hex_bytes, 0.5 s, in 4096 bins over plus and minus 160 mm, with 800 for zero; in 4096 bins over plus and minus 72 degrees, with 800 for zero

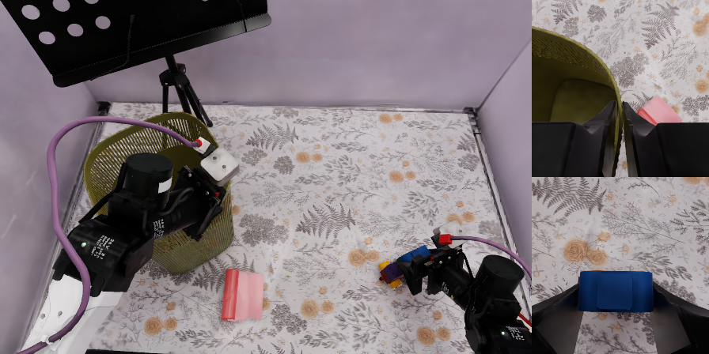R 315 768 223, -37 49 79, 91 1 41, 63. L -92 585 266, 56 60 58, 69 5 -72, 5. Camera 873, -1 87 48, 100 1 0

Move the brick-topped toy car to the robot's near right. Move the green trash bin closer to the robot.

7ED80280B8027FD800BDF83F8008028048128128C4
